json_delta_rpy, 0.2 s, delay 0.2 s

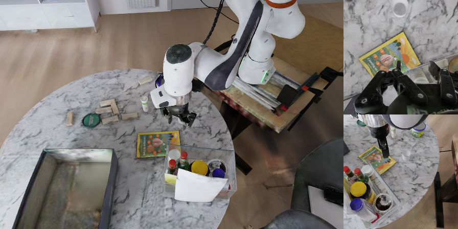R 587 38 152, -2 -1 -100, -38 93 0, 60. Camera 914 383 842, -39 -46 -80, -76 65 0

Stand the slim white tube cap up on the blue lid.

{"arm": {"position": {"x": -0.4, "y": -26.7, "z": -3.1}, "rotation": {"roll": -0.1, "pitch": 0.0, "yaw": -0.6}, "grip": 0.69}}
